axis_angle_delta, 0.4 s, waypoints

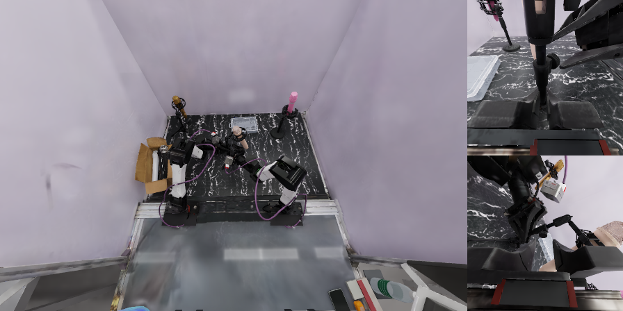R 330 10 153, 68 73 -1, 38 -35 86, 41. L 369 34 78, -4 -100 0, -100 4 -1, 13. Camera -197 -22 977, 50 2 -87, 1 -100 -2

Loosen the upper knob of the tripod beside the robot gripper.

right position: 1.4 1.4 -0.4; rotation: 0.07 0.95 0.32 1.3; gripper: 4.0
left position: -1.2 0.1 -2.6; rotation: 0.27 0.96 -0.03 8.1; gripper: 0.0
